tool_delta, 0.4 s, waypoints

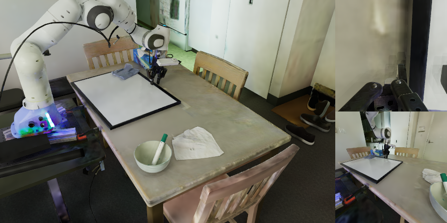R -78 791 1525, -16 98 -10, -81 -19 -55, 43. Camera 822, 0 55 84, 100 0 0

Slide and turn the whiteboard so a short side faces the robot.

R500493516501501500501
